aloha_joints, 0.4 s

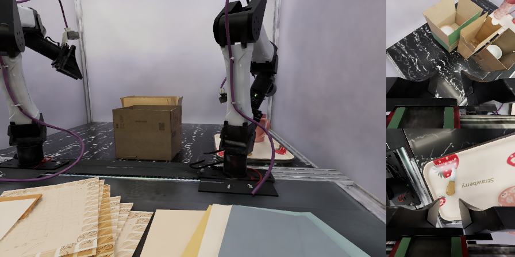R joints -27 81 55 -76 -22 -107, 181 -359 81, 0 42 -91, 98 -19 -8, 51. L joints 27 67 76 -66 54 49, 266 308 285, 67 -57 -48, -65 -76 1, 61. Camera -557 -257 250, 97 12 -20, 12 -99 0
[0.479, 1.162, 1.332, -1.149, 0.947, 0.860, 0.70, -0.468, 1.415, 0.955, -1.326, -0.385, -1.867, 0.59]

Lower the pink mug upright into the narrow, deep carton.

[0.479, 1.162, 1.332, -1.149, 0.947, 0.860, 0.71, -0.470, 1.405, 1.132, -1.249, -0.451, -1.493, 0.59]
